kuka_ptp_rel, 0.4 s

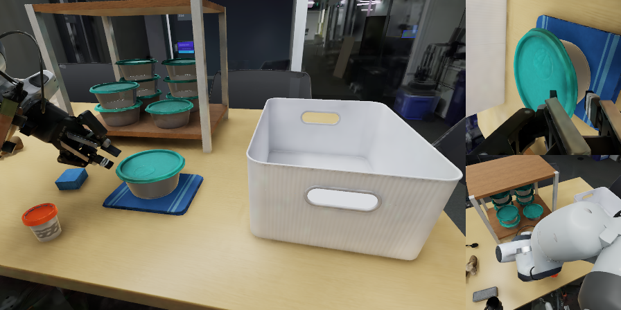R joints 28 4 21 -142 -61 114 55, 400 192 89, 48 -62 -62, -36 50 -78, 34. Camera 174 -316 338, 71 54 -46, 59 -80 -2

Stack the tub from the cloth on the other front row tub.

PTP_REL {A1 0.21, A2 0.00, A3 -0.36, A4 0.02, A5 0.06, A6 0.13, A7 -0.17}
GRIP(33.6)
